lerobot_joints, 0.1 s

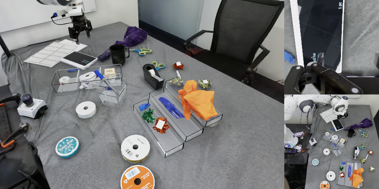R joints 20 45 3 -87 -3 132 97, 655 272 104, 0 0 -100, 96 27 0, 87. Camera 245 -732 572, 48 58 -66, 75 -66 -3
{"j1.pos": 20.4, "j2.pos": 45.1, "j3.pos": 2.5, "j4.pos": -87.1, "j5.pos": -2.6, "j6.pos": 132.2, "j7.pos": 96.6, "grip.pos": 99}

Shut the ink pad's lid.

{"done": true}
